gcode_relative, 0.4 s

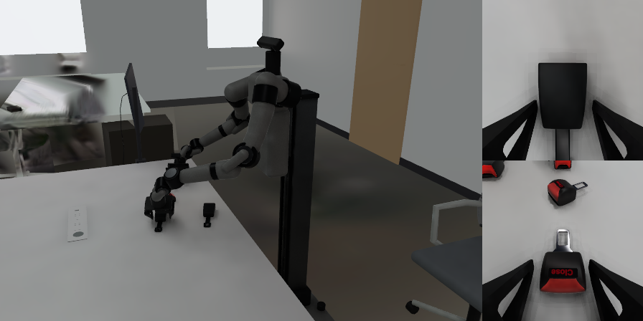R 376 -325 23, 33 78 -53, 92 -39 -1, 68. L 506 -3 19, -13 -42 -90, -96 27 1, 68. Base. Camera 730 1553 821, -32 -88 -34, -94 34 0

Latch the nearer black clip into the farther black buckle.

T1 G91 G1 X1.5 Y0.0 Z-0.6 A0.0 B0.0 C0.0 S34.2
T2 G91 G1 X1.1 Y-0.7 Z-0.8 A-0.1 B-0.3 C0.0 S34.0
